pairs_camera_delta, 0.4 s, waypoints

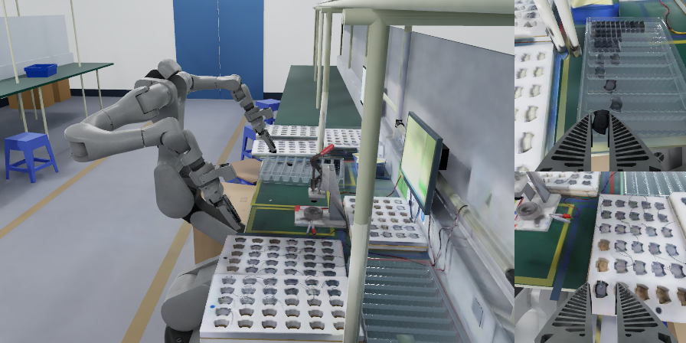R -72 177 1575, 51 81 28, -2 34 -94, 43. L 83 -127 2419, 50 84 21, -18 34 -92, 28. Camera 818, 0 -94 -34

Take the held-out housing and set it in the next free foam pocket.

R: position x=+35 y=-31 z=+82 rotation rx=+0.3 ry=-24.5 rz=-8.7 grip=+1 | L: position x=-5 y=+52 z=-147 rotation rx=-1.0 ry=+25.2 rz=+9.1 grip=-5
